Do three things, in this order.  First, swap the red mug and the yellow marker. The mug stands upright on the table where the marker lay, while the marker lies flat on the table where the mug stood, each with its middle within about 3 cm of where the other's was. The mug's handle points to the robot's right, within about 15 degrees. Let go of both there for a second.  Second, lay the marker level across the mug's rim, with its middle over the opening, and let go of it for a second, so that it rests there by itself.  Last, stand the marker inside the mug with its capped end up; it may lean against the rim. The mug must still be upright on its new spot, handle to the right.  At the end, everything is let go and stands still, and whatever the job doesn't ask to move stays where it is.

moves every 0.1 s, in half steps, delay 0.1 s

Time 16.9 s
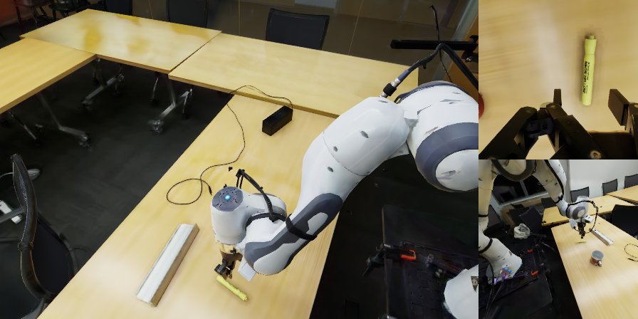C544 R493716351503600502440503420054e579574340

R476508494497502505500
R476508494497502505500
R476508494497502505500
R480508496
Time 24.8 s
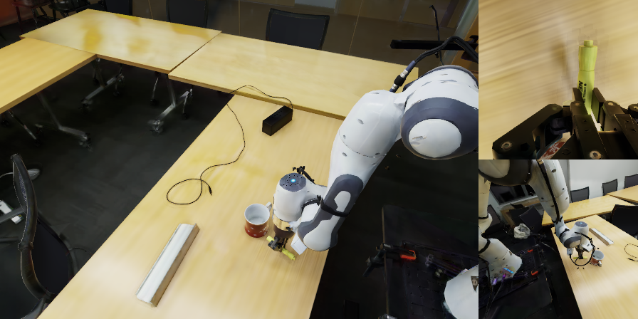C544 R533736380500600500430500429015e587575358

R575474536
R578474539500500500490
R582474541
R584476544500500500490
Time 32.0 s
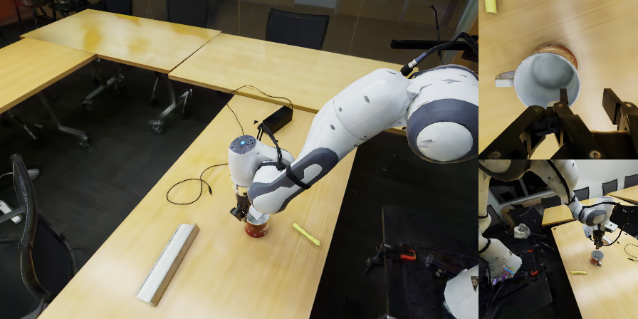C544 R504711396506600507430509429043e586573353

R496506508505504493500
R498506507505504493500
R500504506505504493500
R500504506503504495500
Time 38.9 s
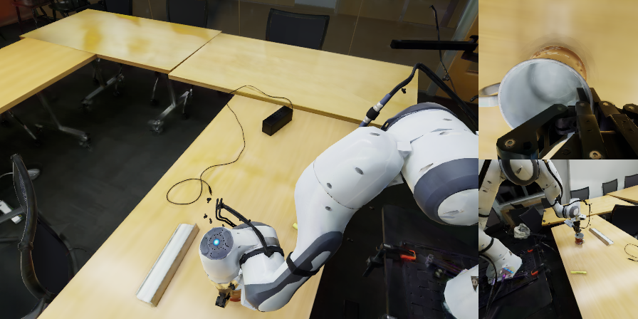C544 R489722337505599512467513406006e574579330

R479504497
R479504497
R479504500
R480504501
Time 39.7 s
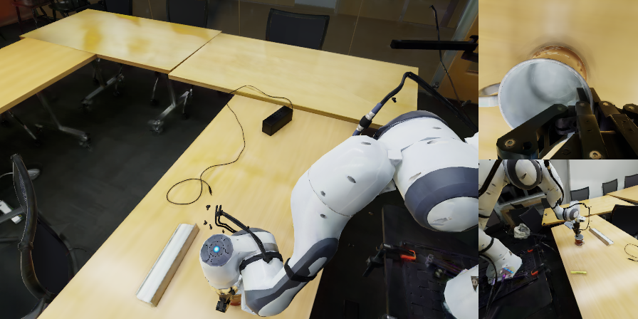C544 R489727336505599512469513406006e572582330

R481486503
R483486504
R487488503
R494492502
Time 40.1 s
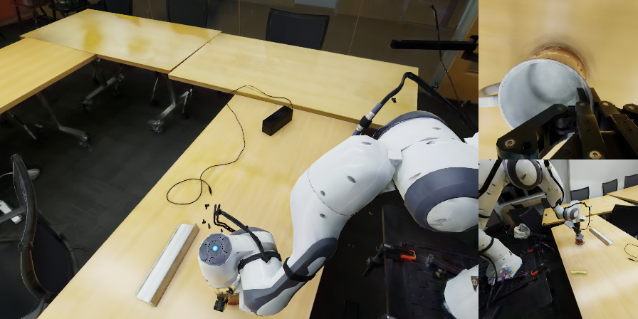C544 R487726336503599512469512406006e572583330

hold
hold
R504500499
hold
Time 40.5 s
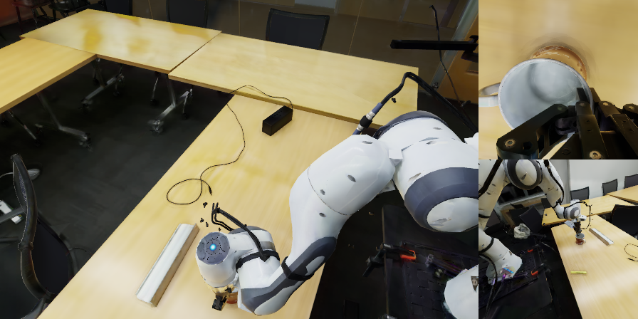C544 R487725336504599512470513406006e572583330

hold
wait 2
R499506498
R499510498
R500512500
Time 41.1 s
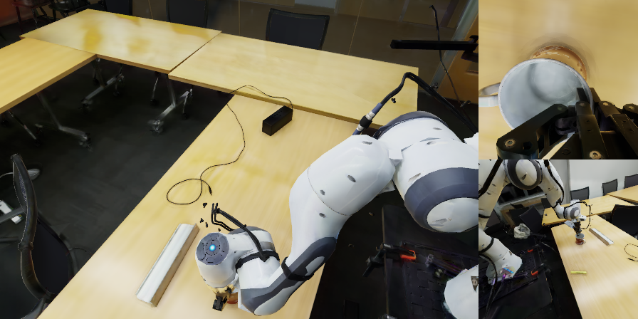C544 R487726336504599512470513405006e572583330

R500512500
R499508498
R497504500
hold
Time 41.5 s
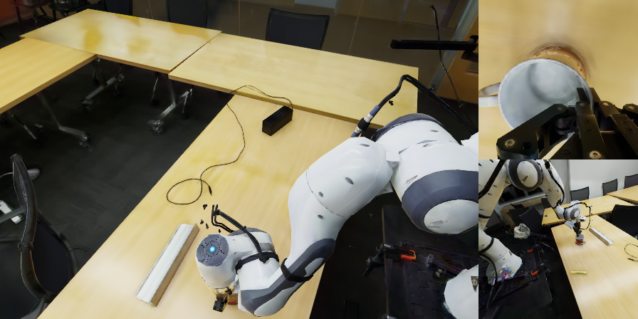C544 R487727336505599512470513405006e572584330

hold
R497500500500500503535
R500500500498500501535
R500500500498500501532
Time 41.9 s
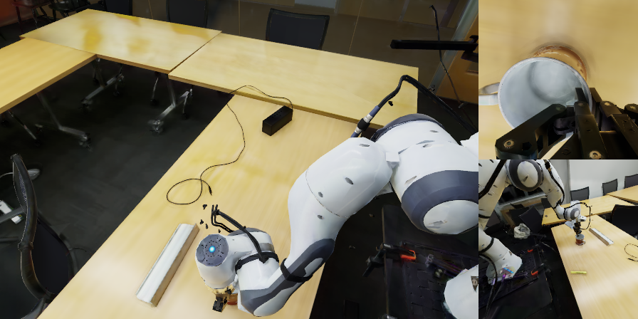C544 R487727336505599512470513405014e572584330

R502502499498500501522
R504504499498500501513
R504504499
R504504499
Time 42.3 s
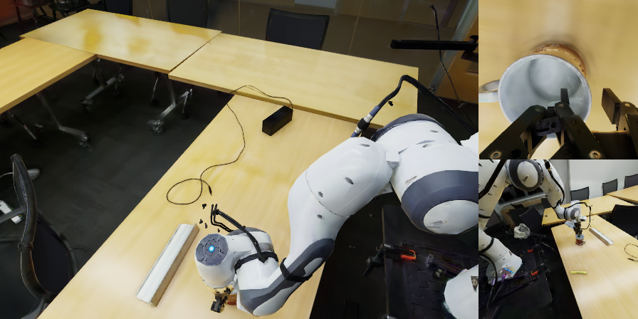C544 R486727336504599512470513405041e572584330

R504504499
R504504499
R504502499
R504502502
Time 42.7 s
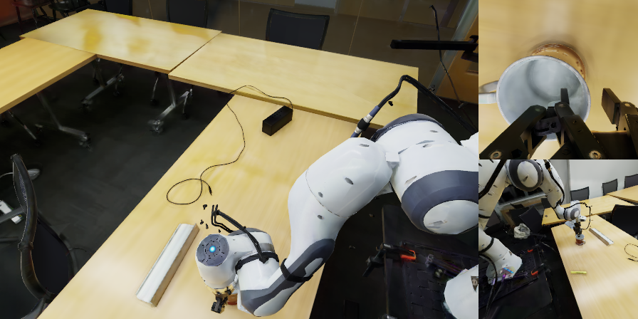C544 R487727336504599512470512405041e572584330

hold
hold
R500474500
R499452496
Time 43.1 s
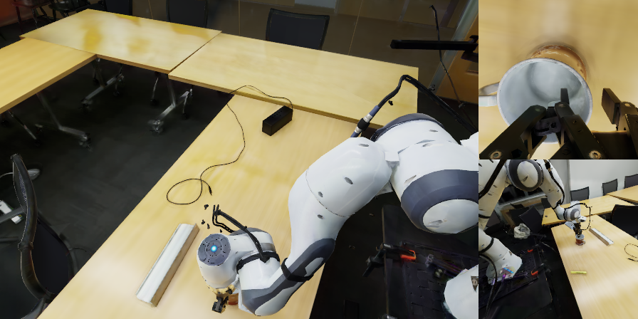C544 R487728336504599512470512405041e572584330

R503416497500504500500
R512388498499506498500
R540396516497510497500
R567414532496514495500
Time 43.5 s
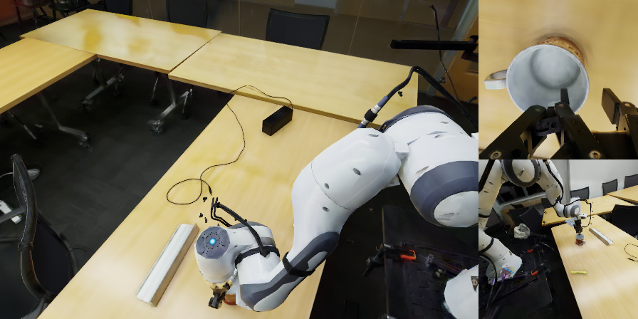C544 R485717337501599512468511406041e575578331

R568446531498512494500
R579470538496512495500
R581484539495512497500
R586490545496512498500
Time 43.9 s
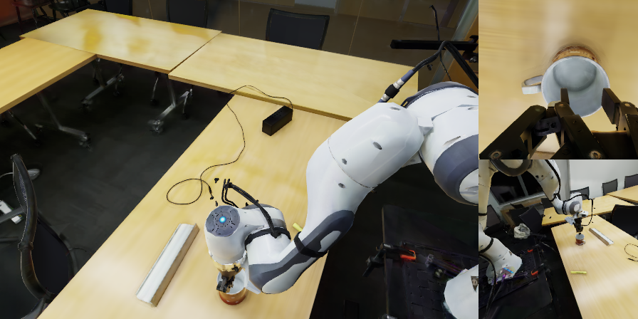C544 R494711344503599511463511408041e580569333

R568488537496510498500
R568486540497510500506
R568484542496512501506
R576484549497514503500
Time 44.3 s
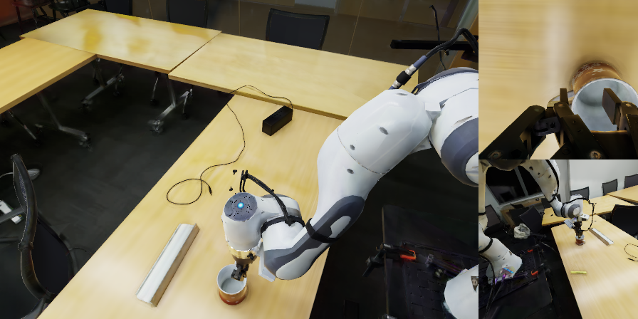C544 R504712351504600509458510410047e584565337

R563484541497510503500
R566484544498510501500
R569484544497512500500
R574484550496514501500
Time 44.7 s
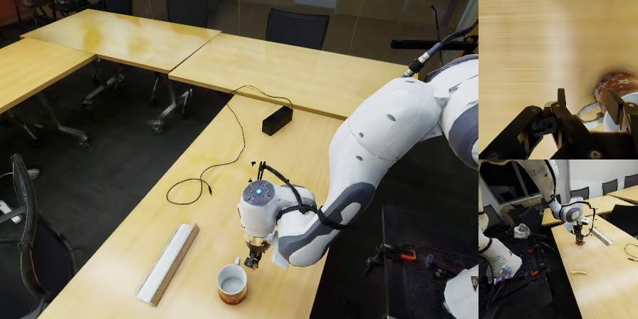C544 R513712359504600507453508412047e589562340

R559484539497510503500
R560484543497510503500
R564486545498512501500
R570486551498514501500
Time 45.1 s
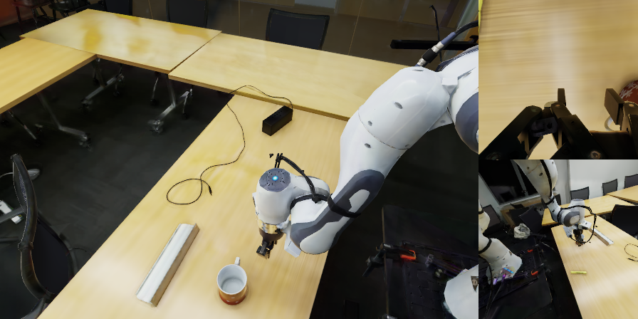C544 R523712367504600505448507415047e593559344

R558486540498510501500
R559486542497510503505
R562486545497512503505
R568486552497512503500
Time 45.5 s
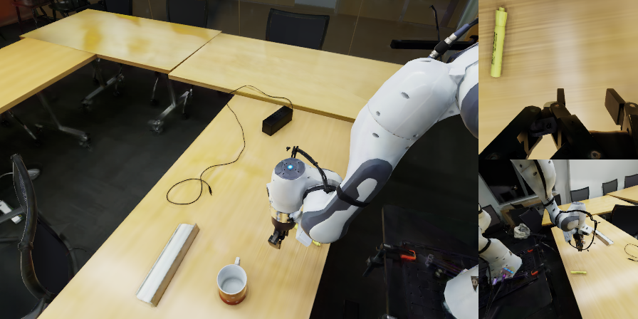C544 R531712373503600504444506418050e596557346

R555486543498510501500
R556486544498510501500
R559486544497512503500
R565488552498512504500
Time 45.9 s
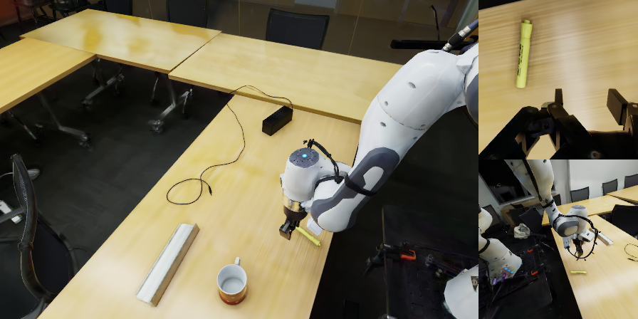C544 R541712382503600503438504421052e601555350

R555488543500510503500
R556490544498510501500
R557494546497512503500
R554494546497512503500
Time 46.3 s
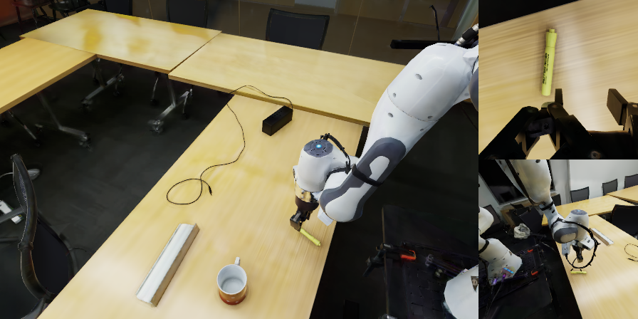C544 R550712389502600502435503424052e605554353

R545514538498512504505
R530528527500510503505
R517538514498508501500
R506542508498506501500
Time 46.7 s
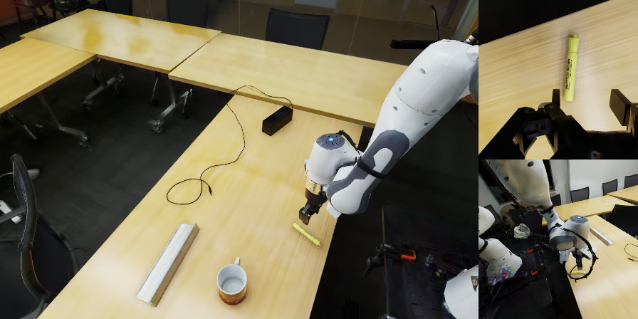C544 R558714395501600501430502428057e608555357

R498542507498506501500
R494538508
R492534509
R488532510498504501500
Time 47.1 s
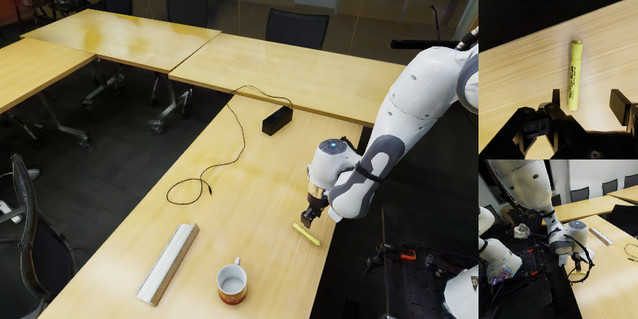C544 R560719394501600500429501429057e606557359

R486530512
R485530513500506500500
R485530513
R486524512
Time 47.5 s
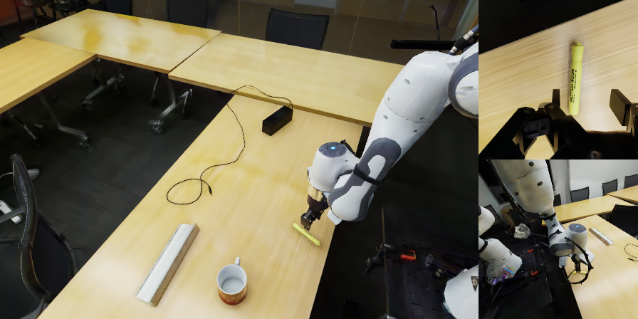C544 R560721394501600500429500430057e605559361

R486518512
R485514510
R485510510
R485508510
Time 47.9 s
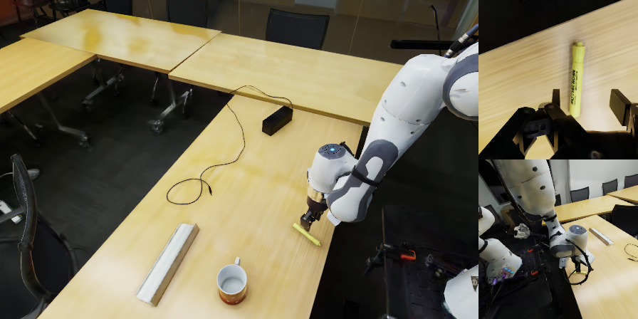C544 R560723395500600500428500430057e604561362

R488508508
R493506504
R496504501
hold
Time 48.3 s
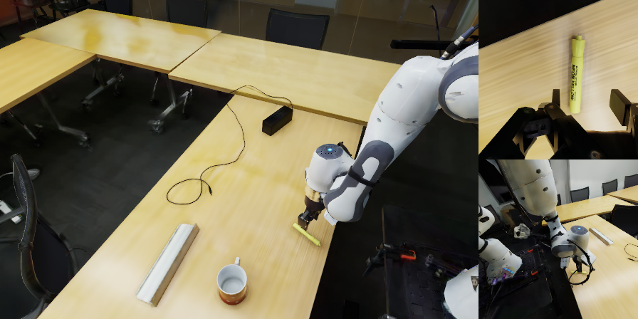C544 R558724396500600500427500431057e603562362

hold
hold
R503498497
R503498497
R503498497
R503498497
R503498497
R503498497
R503498497
R503498497
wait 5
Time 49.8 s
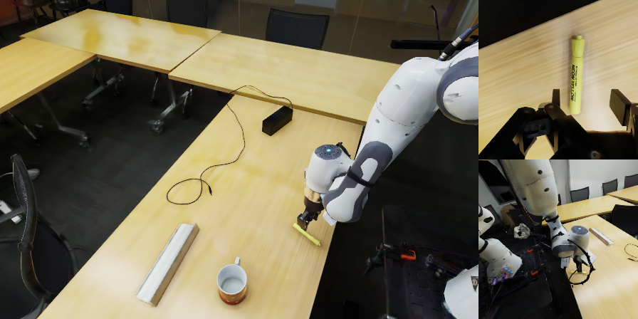C544 R558724396501600500427501432057e602563362

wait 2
R500518500
R500540500
R500566500
R497588503
R489592509501498504500
R485592513
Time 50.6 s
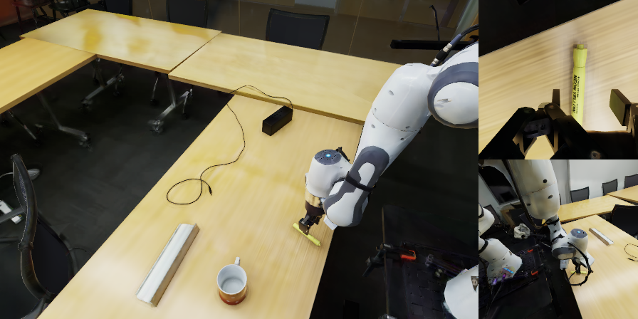C544 R560730394502600499427501431057e600566364

R483576514
R485560516
R485542516504498505500
R485528516504498505500
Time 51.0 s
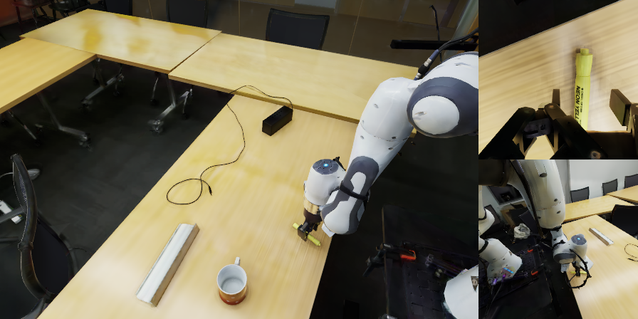C544 R560739394502600498427500432057e596573367

R486520514504498505500
R486516512504498505500
R488516510504498505460
R488516510504498505460
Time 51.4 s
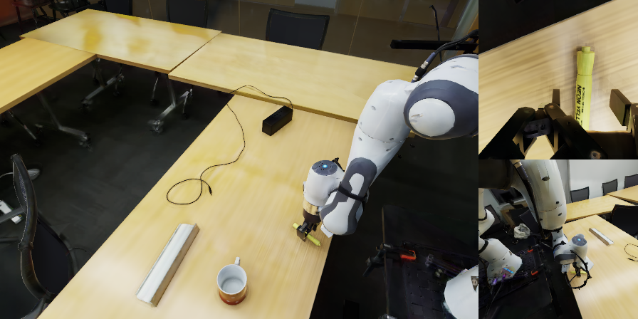C544 R559740395501600499427500432053e596575368

R491516508503498503460
R495512507501498502460
R497508505500498500467
R498502504500498500476
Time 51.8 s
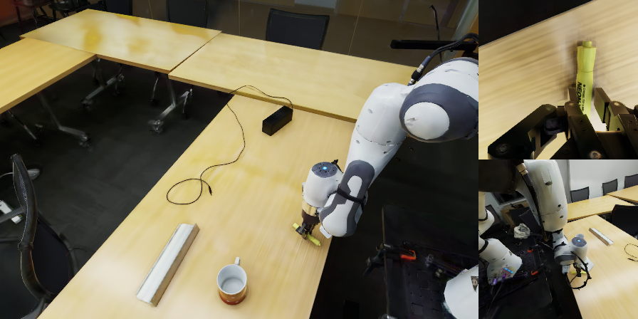C544 R558742396500600500427500431015e595576368

R498498501500498500485
R502498499500498500486
R502498499500498500486
hold
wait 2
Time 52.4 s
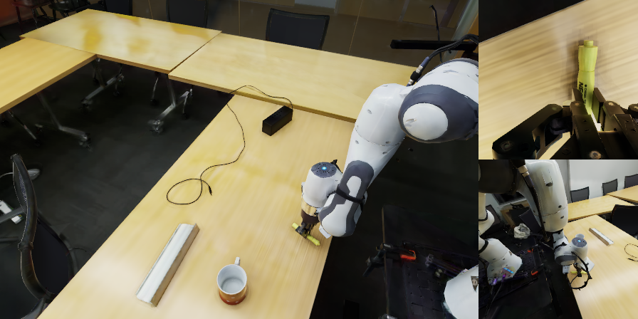C544 R558742396500600500428500431015e595577368

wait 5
R502476499
R502452499
R502406499
R505364496
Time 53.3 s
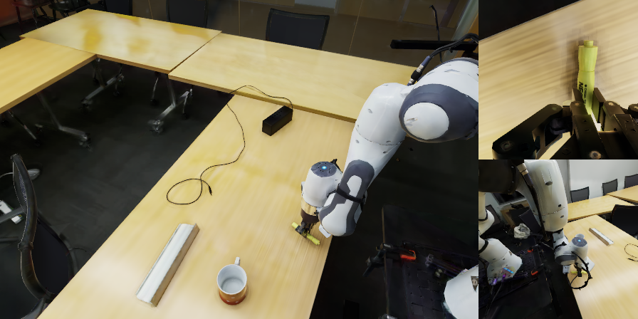C544 R557740396499600501428500431015e596575367

R504340486
R502332477
R487362456
R471396441
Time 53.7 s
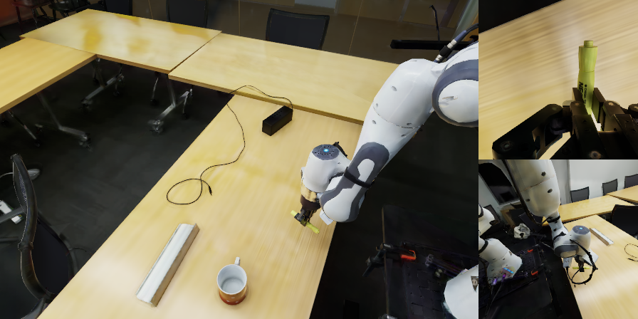C544 R554722398499600502428500430015e602562362

R463430435495504497490
R450460429495506497490
R441476427495506497490
R434486425496506495490
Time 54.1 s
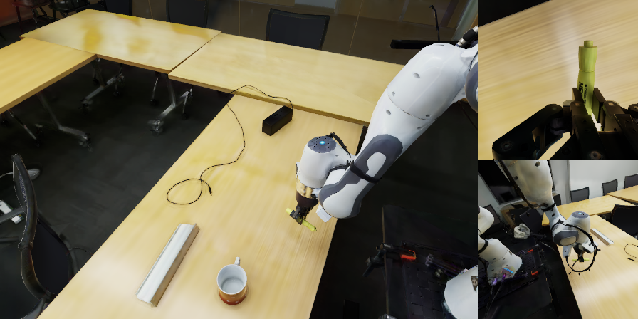C544 R547712390499600502430500429015e605555355

R444488443496508495490
R439490447497508497490
R435494448496508498490
R426496444496508498490
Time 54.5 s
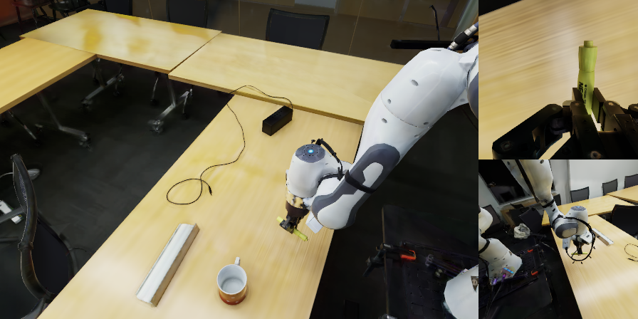C544 R538710381499600502430501428015e601555350

R440500454495508497490
R436502449495508497490
R431504446495508497490
R421504438495508497490
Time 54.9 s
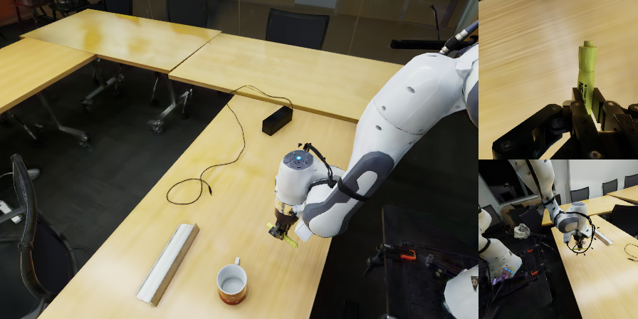C544 R530710375498600502430500428015e598556347

R435506448495508497490
R432506445496508495490
R429506445496508495490
R420504440496508495490
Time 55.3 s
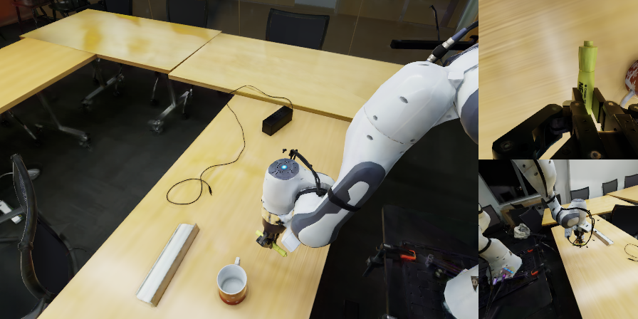C544 R520710367498600502430500428015e593558343

R434504451495508497490
R432504448495508497490
R431506446495508497490
R421504438495508497490
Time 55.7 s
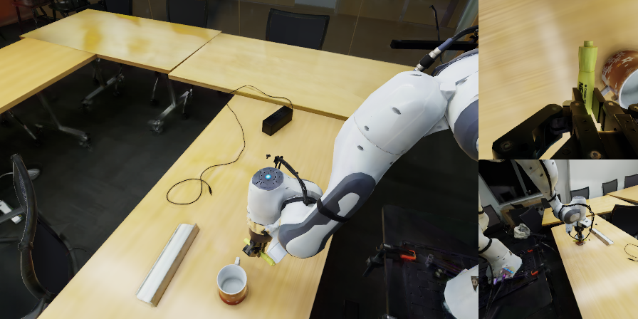C544 R510710361498600502430501428015e589561340

R435504445495508497490
R434508444493508495490
R438512448493508495490
R439512450493508495490
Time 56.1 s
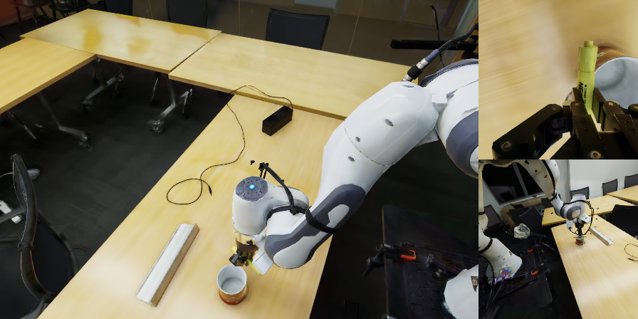C544 R501710354498600502430501428015e585564337

R444512453495508497490
R459510464495508497490
R470516471495508497490
R476520475495508494490
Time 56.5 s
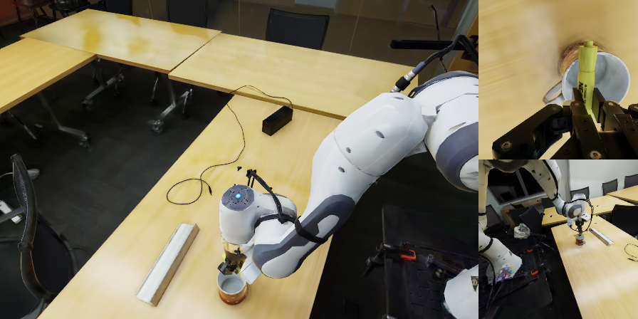C544 R494712348498600502430500428015e581568335

R481522477495508494490
R482520479496508495490
R482518479495508497490
R484514482495508497490
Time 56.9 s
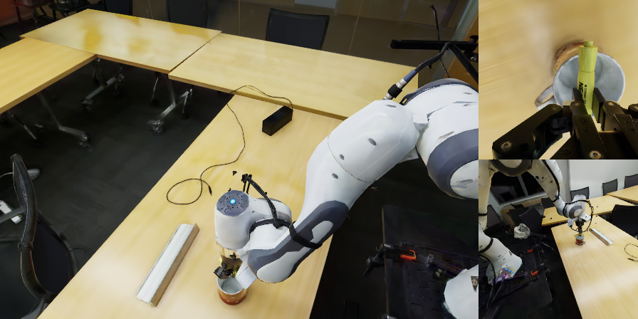C544 R492714347499600502430501428015e580571335

R487516485495508497490
R490516485495508497490
R493514485496508495490
R493510485495508497490
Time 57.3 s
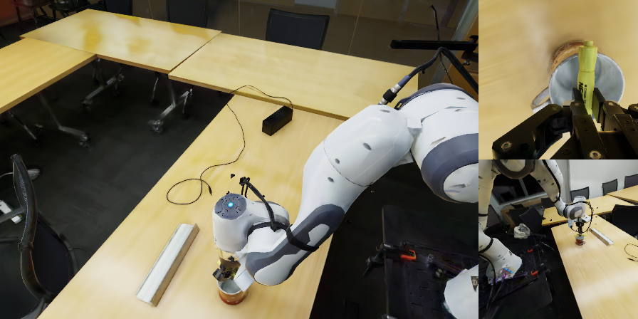C544 R491716347499600502430501429015e578573335

R493504485496508498490
R492502488496508498490
R492500488496508498490
R492500488496508498490
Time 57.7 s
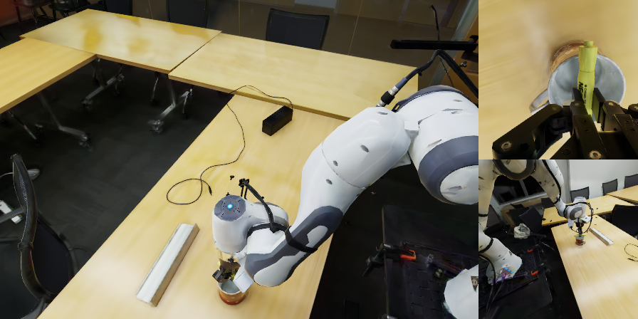C544 R491717346499600502430501429015e578574335

R495500488497506497490
R499500493
hold
hold
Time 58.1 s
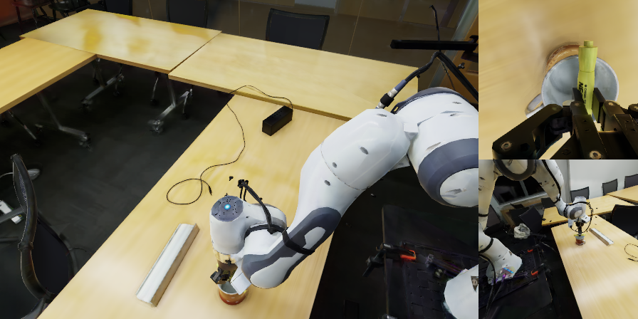C544 R490717345500600500428500431015e577574334

hold
hold
hold
hold
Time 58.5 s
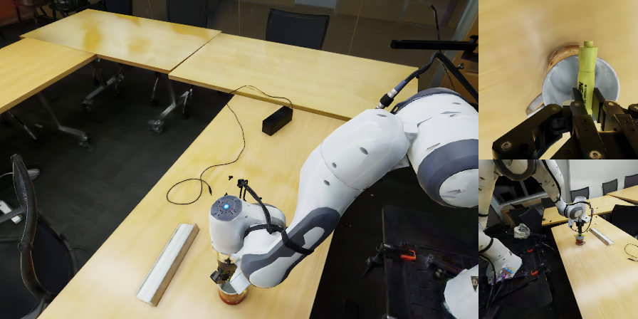C544 R490717345500600500427500431015e577575334

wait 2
R502504499
R502510499
R500510500
R500508500
R498504501
